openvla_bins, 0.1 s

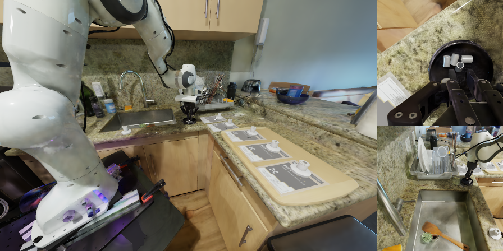R 7 -55 828, 2 90 45, -94 -14 32, 19. Camera 534, -2 -89 -46

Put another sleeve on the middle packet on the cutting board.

128 130 129 128 128 128 58
